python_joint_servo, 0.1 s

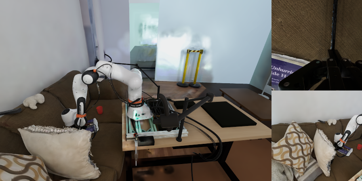R joints -4 70 0 -98 -27 163 77, 547 -29 44, -6 -11 -99, 82 56 -12, 6. Camera 77 950 992, -8 -90 -43, -100 9 0
arm.servo_j([-0.069, 1.215, 0.004, -1.714, -0.471, 2.853, 1.350])
arm.gripper.move(0.006)

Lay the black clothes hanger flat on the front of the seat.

arm.servo_j([0.038, 1.154, -0.081, -1.760, -0.482, 2.794, 1.427])
arm.gripper.move(0.000)
